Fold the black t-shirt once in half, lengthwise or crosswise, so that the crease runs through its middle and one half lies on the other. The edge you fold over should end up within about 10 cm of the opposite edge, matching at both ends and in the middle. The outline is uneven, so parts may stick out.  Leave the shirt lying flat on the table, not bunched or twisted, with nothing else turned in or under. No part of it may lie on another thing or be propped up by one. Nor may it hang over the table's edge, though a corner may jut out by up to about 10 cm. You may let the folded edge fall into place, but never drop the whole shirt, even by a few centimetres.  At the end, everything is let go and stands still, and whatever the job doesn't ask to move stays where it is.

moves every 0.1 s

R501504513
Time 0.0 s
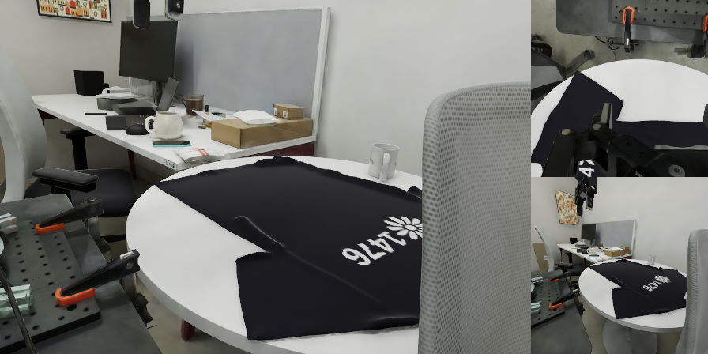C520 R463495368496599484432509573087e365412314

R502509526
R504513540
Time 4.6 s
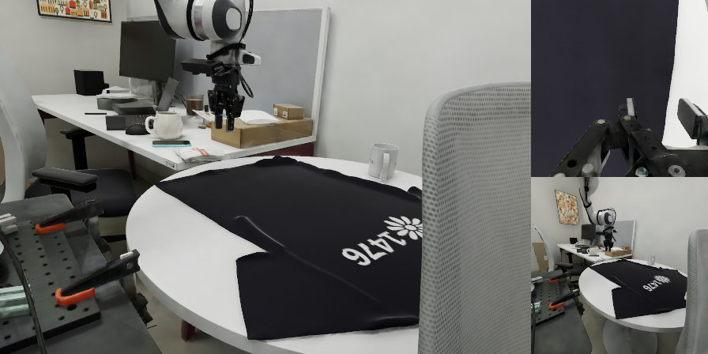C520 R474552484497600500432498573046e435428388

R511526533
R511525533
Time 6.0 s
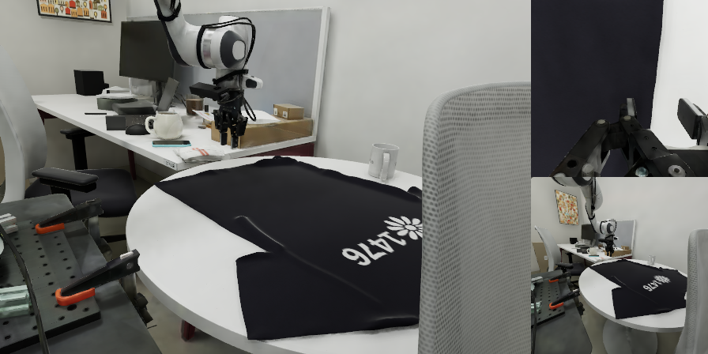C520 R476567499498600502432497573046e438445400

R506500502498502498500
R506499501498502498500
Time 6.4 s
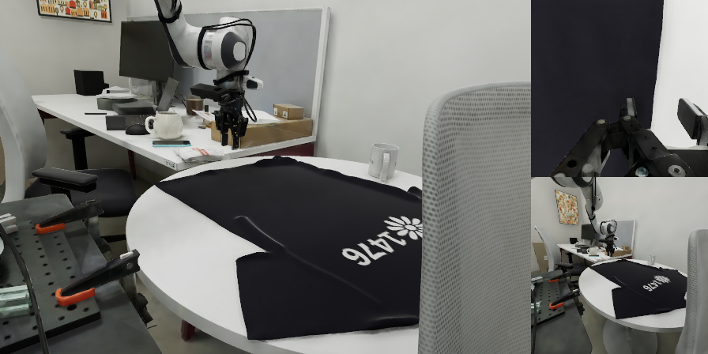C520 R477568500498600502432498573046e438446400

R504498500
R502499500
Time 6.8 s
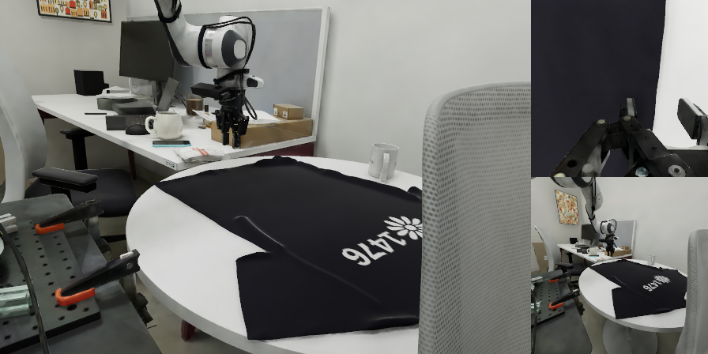C520 R477567500499600500433499574046e438446400

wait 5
R497511503
R495522506
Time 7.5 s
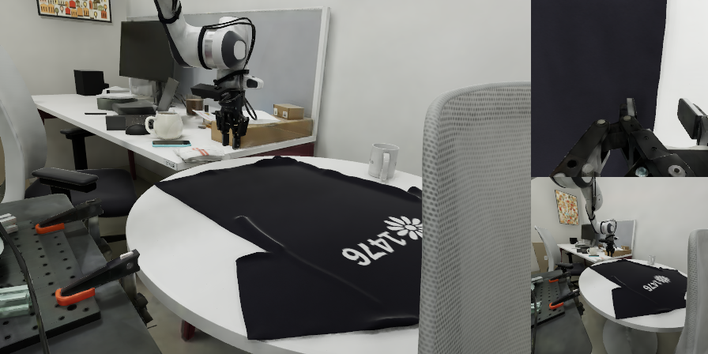C520 R477568500499600500433500574046e438447401

R494534507
R495543508
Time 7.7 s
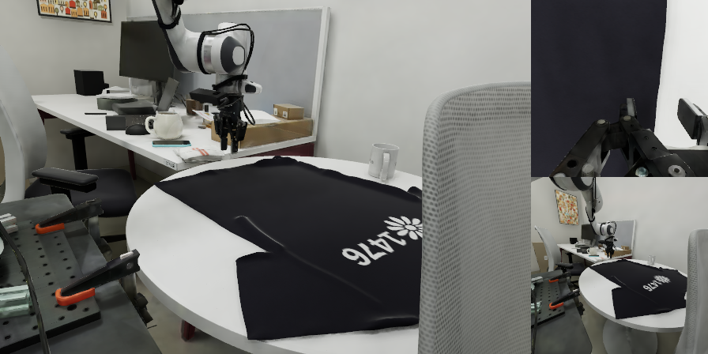C520 R476573500499600499432500574046e438449402

R498539508
R500533508
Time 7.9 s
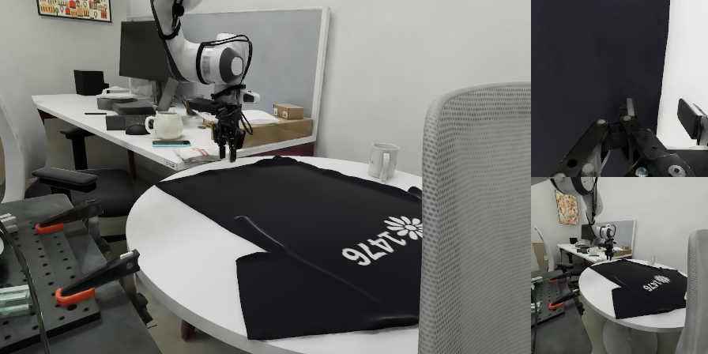C520 R475579500499600498432500574046e438453404

R502521508
R503512508
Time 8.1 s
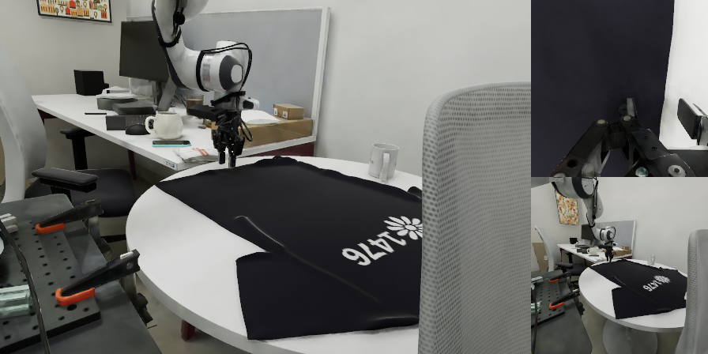C520 R475583500498600498432500574046e439456405

R503505507502501499460
R503501506502500499460
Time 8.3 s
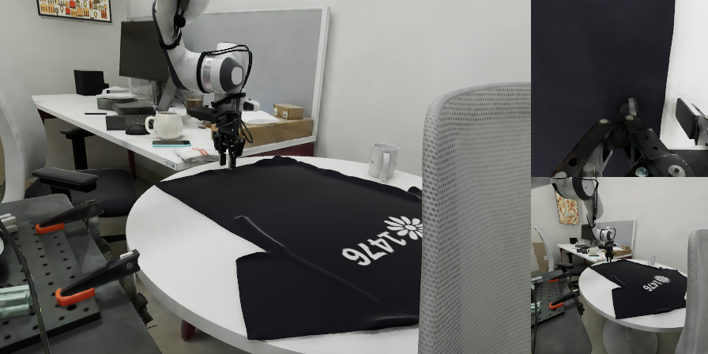C520 R475583500499600498432500574038e439457405

R502500505502500499460
R501500504502500499466
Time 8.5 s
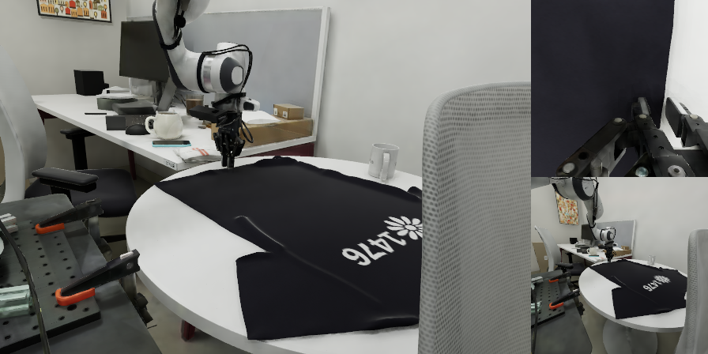C520 R475583501499600499432500574019e439457405

R501501504502500499476
R501501503502500499486
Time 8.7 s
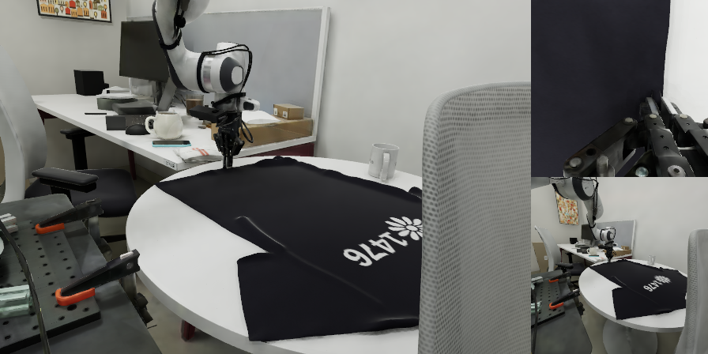C520 R475583501499600499432500574009e439457405

R501501503502500499491
R500501502501500500491
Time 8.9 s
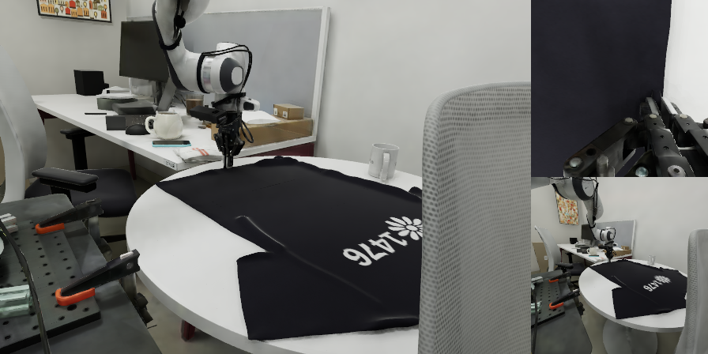C520 R476583502499600500432500574008e439457405

R500501501501500500491
hold
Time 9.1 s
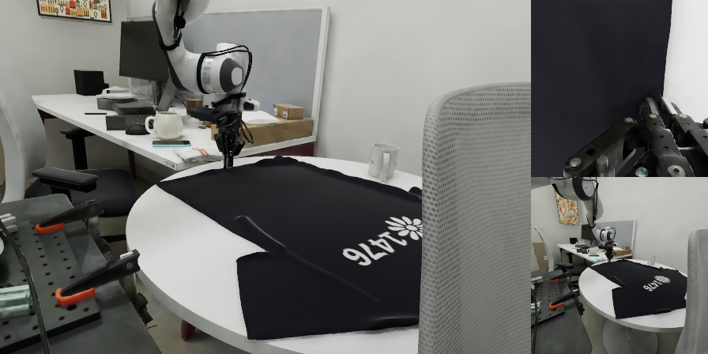C520 R476583502500600500432500574008e439457405

hold
hold
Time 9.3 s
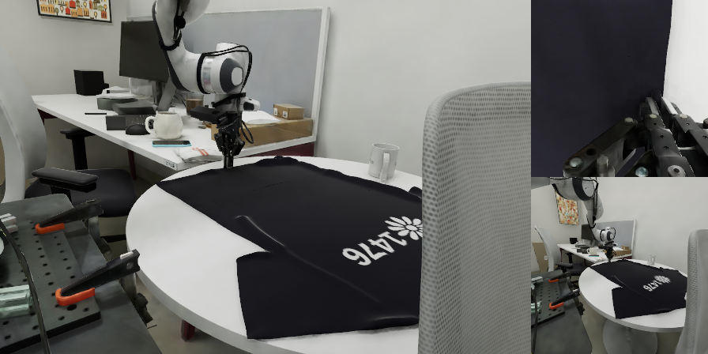C520 R476583502500600500432499574009e439457405

hold
R498491501
R497482502
R499465504500502500491
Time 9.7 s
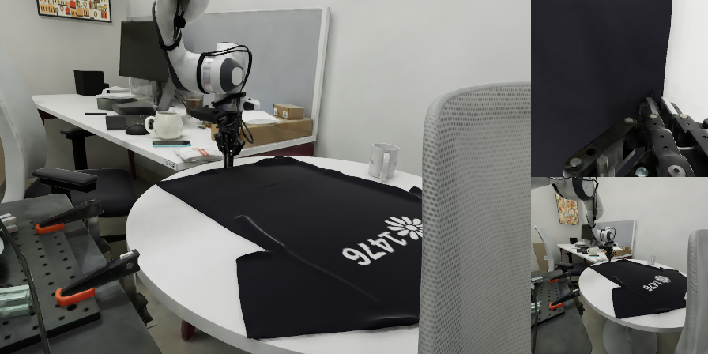C520 R476583502500600501433499574009e439457405

R501449506500503500491
R505432505499505501491
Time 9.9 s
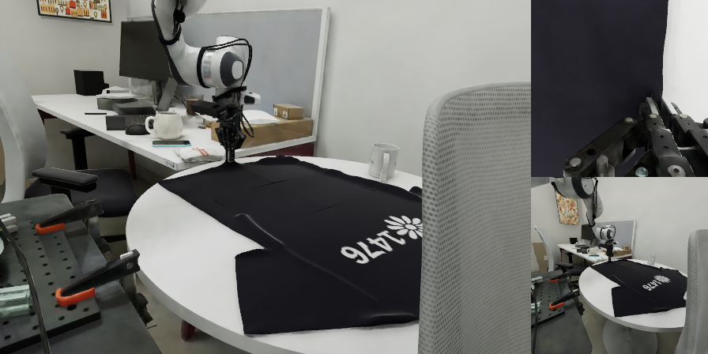C520 R477577504501600502434499575009e438454405

R508422501498506502491
R511419492497506503491
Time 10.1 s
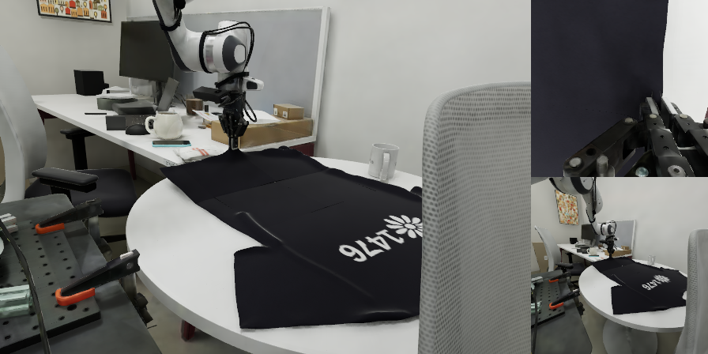C520 R479566506503600502436500576009e437450403

R513421484498505503491
R515426473498504504491
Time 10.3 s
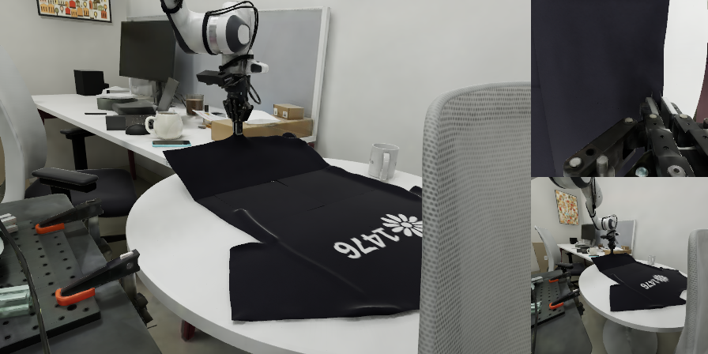C520 R483555505503600502438501578009e437445401

R516431464498503504491
R515434457498501505491
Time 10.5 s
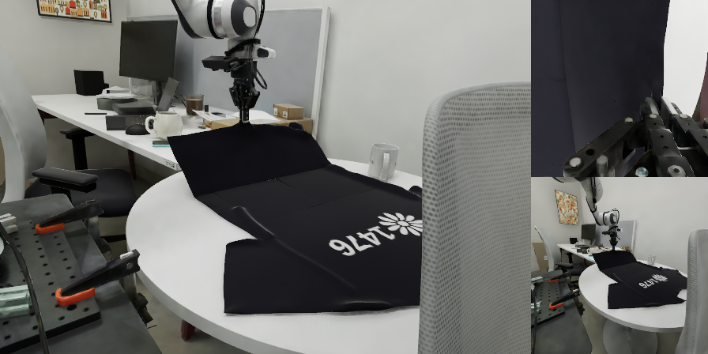C520 R488546502504600502440501580009e437440397

R514436452498499505491
R513436450498498505491
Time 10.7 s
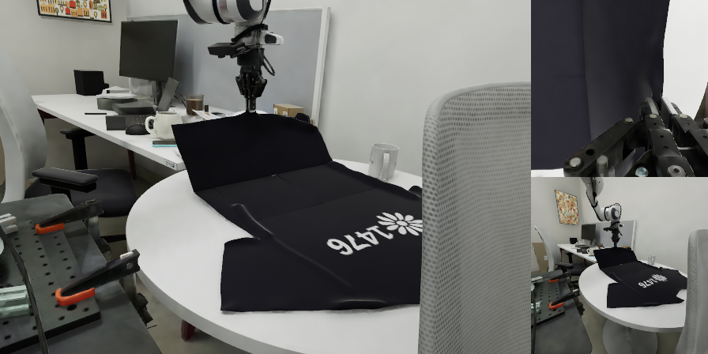C520 R492537497504600502441501581009e437435393

R512436449498497505491
R511437449498497505491
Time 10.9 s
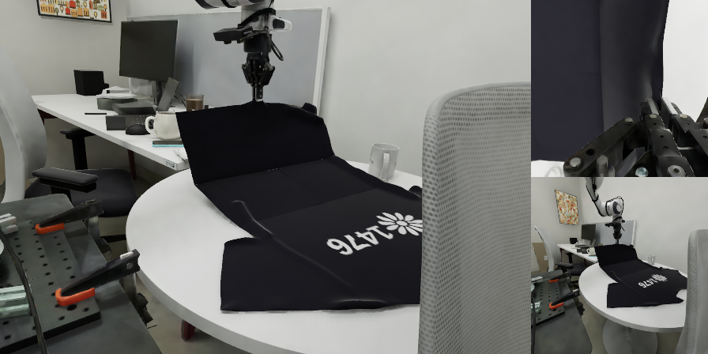C520 R497528491504600501441501581009e437430389

R511439449499497505491
R512441448499497505491
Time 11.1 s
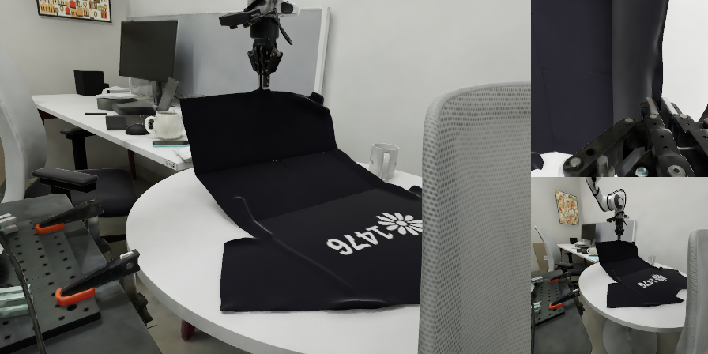C520 R501519485504600501442502581009e436426384

R514443447499497505491
R516447445499497505491
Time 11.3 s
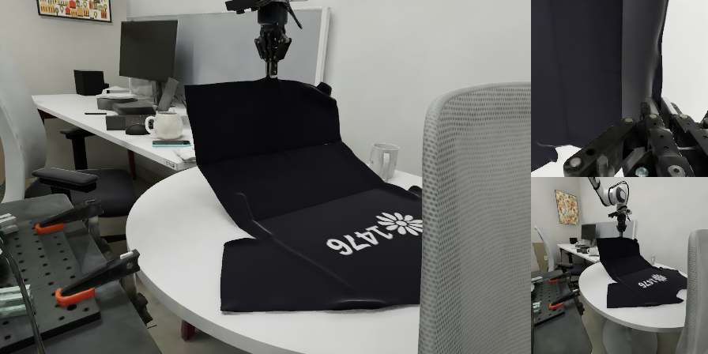C520 R506511478504600500442502581009e435422380

R517450444500497505491
R515458448500497505491
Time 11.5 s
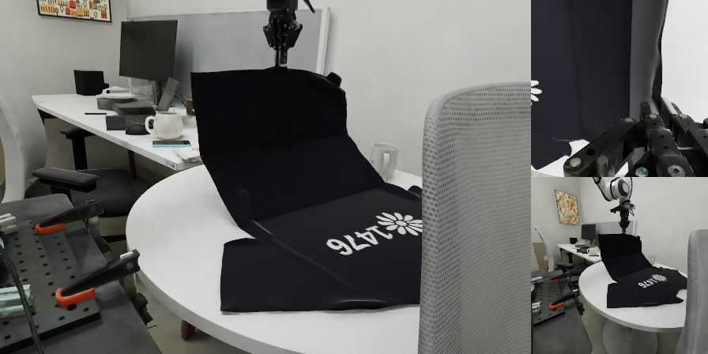C520 R511504471504600500442502582009e435419376

R512465452500497505491
R509470457500496505491
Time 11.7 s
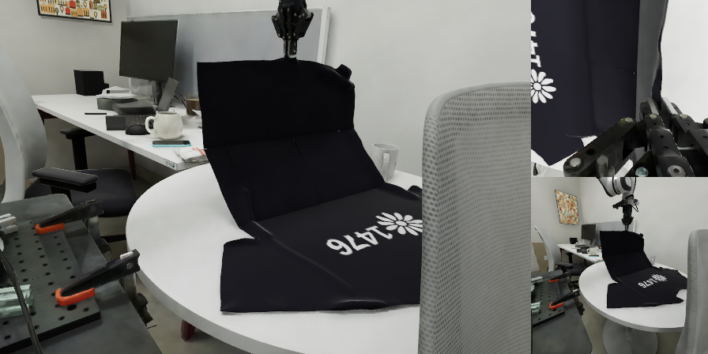C520 R515499464504600500443502582009e434417373

R509475459500496505491
R508479461500496505491
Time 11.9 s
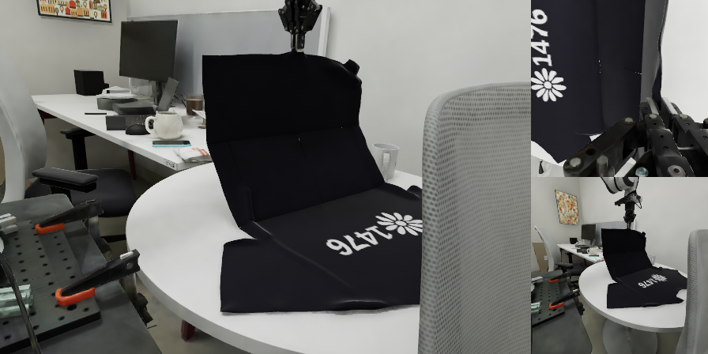C520 R519496459504600500443502582009e434416371

R506482464500496505491
R503485469500496505491
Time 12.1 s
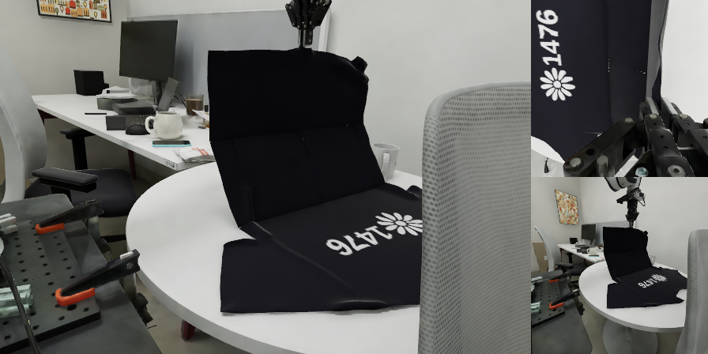C520 R523494454504600500443502582009e434415369

R499487474500496505491
R496489478501496505491
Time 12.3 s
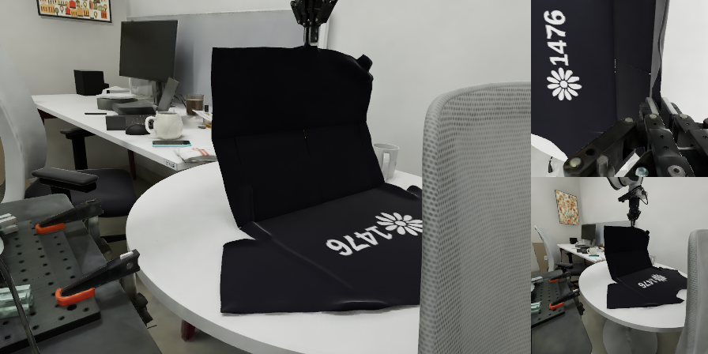C520 R525493451504600499443503582009e435415368

R494491482501496505491
R493492484501496505491
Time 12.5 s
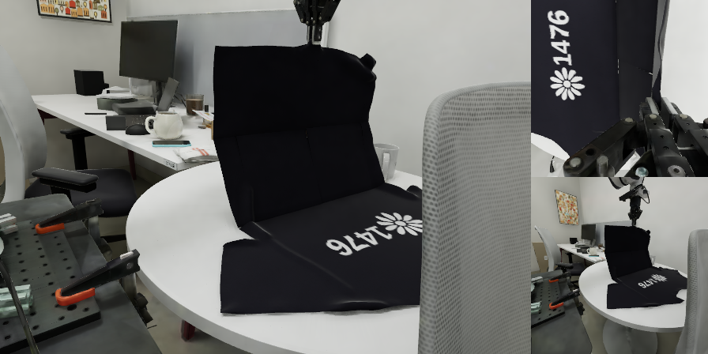C520 R526493449504600499443503582009e435415367

R492492485501496505491
R491492486501496505491
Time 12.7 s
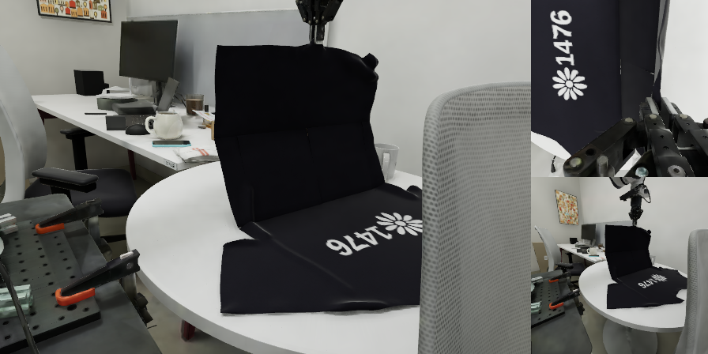C520 R527492447504600499443503582009e435415367

R491492486501496505491
R491492486501496505491
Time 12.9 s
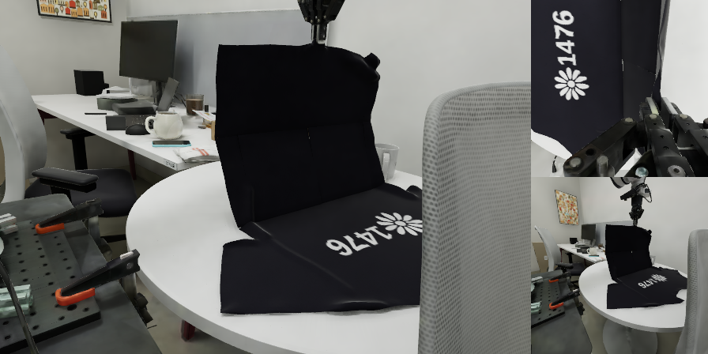C520 R528492446503600499443503582009e435414367

R489493488501496505491
R488493491501496505491
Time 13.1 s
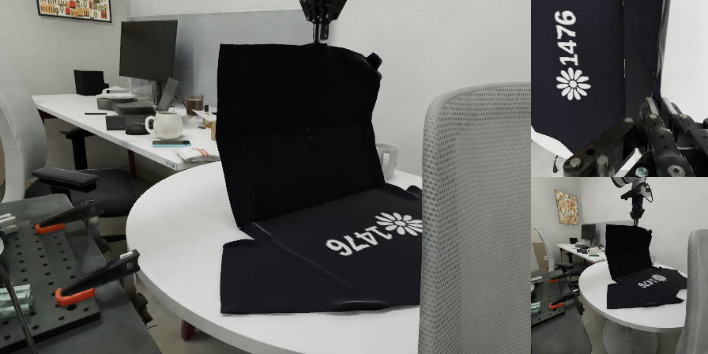C520 R529492445503600499443503582009e435414366

R486494493501496505491
R485494494501496505491
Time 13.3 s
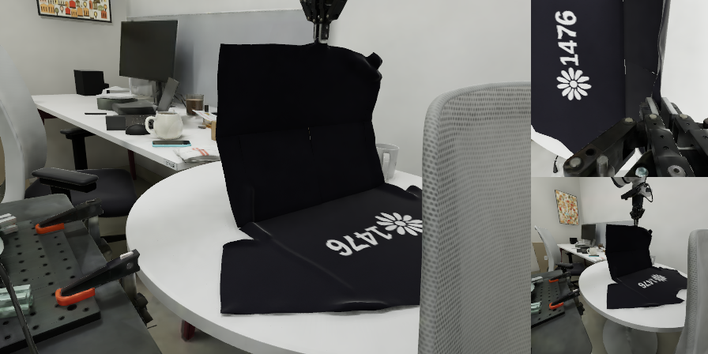C520 R529492445503600499443502582009e435414366

R485494494501496504491
R485494494501496504491
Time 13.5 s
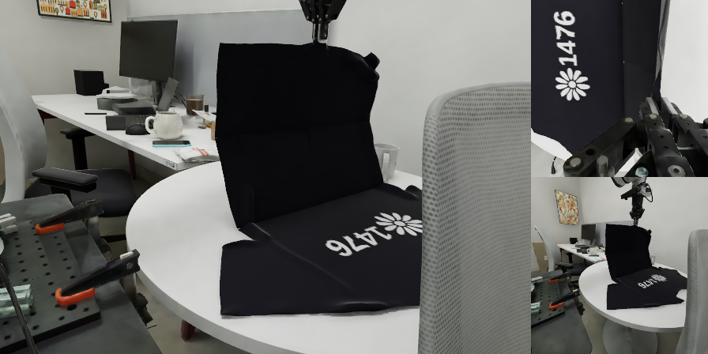C520 R528492445502600500442502581009e435414366

R488494495501497504491
R491495496501498503491
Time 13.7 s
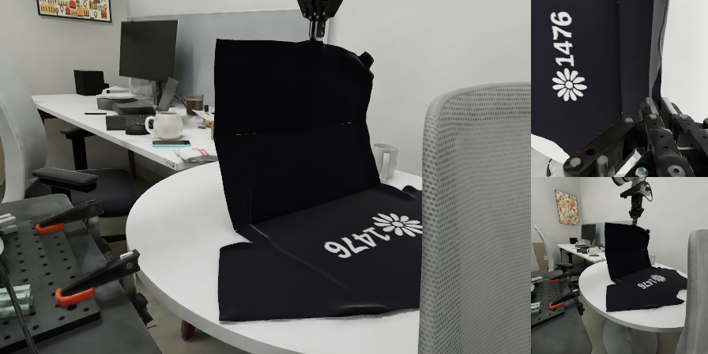C520 R526491444500600500441500580009e434413365

R495498497
hold
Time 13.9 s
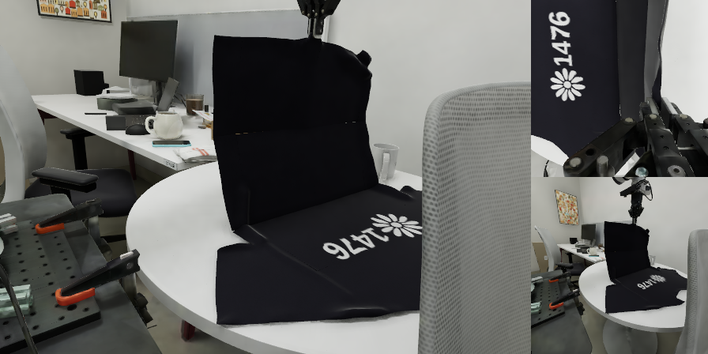C520 R525490443499600501440499580009e433413364

R500502501
R501502502
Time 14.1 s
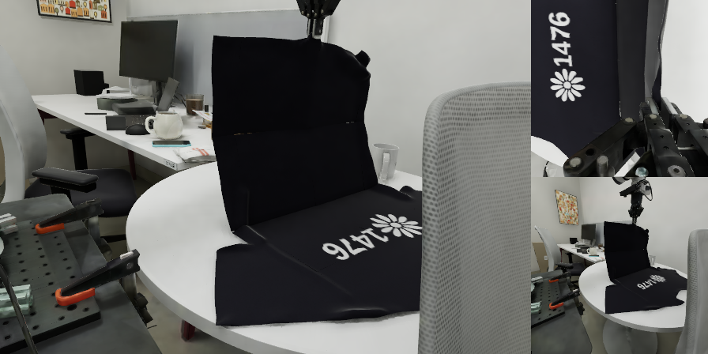C520 R525490443499600500440499580009e433413364

R501502503
R502501503
